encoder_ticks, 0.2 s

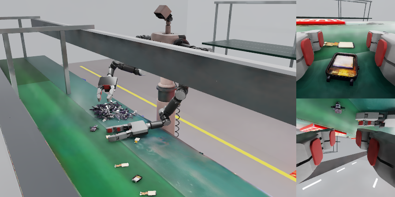R joints -88 101 -95 110 44 -72 -56, 502 -93 167, 48 80 -37, -86 52 2, 56. L joints -91 -108 133 -17 -35 -66 27, 571 194 20, 97 -22 -10, -22 -97 -2, 106. Torso joints 78. Base. Camera 1060 1715 855, -43 -83 -34, -89 46 0
1041,3199,963,3304,2552,1233,1409,56,1010,817,3556,1855,1646,1303,2355,106,78,0,0,2048

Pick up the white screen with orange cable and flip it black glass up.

1041,3199,962,3307,2552,1232,1409,55,1010,822,3591,1849,1610,1301,2362,106,76,0,0,2048
